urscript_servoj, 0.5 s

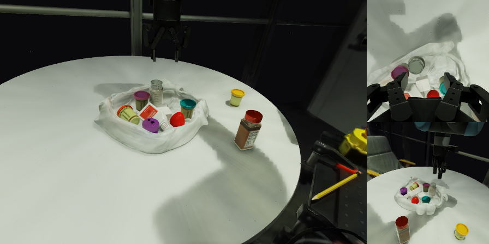R joints -195 -55 80 -113 -91 29, 702 -51 169, -4 -1 -100, -69 -72 3, 59. Camera 299 457 383, 42 -70 -57, -80 -58 12
servoj([-3.3989, -0.9559, 1.3916, -1.9723, -1.5893, 0.5060])
rq_move(78)

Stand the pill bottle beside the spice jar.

servoj([-3.3725, -0.9206, 1.3965, -2.0451, -1.5738, 0.4712])
